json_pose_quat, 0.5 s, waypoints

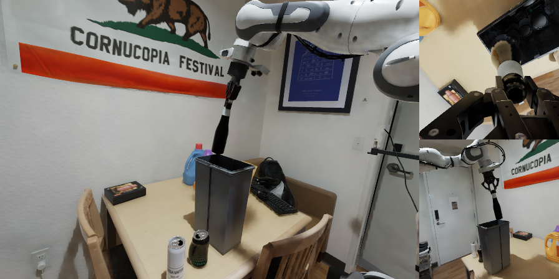R 618 -120 589, 24 0 -97, -72 67 -18, 29. Camera 194 502 569, 62 -76 -17, -76 -64 7
{"arm": {"position": [0.618, -0.120, 0.589], "rotation": [0.109, -0.402, 0.908, -0.049], "gripper": 0.029}}

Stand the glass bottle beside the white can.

{"arm": {"position": [0.644, -0.042, 0.590], "rotation": [0.153, -0.410, 0.899, 0.003], "gripper": 0.000}}
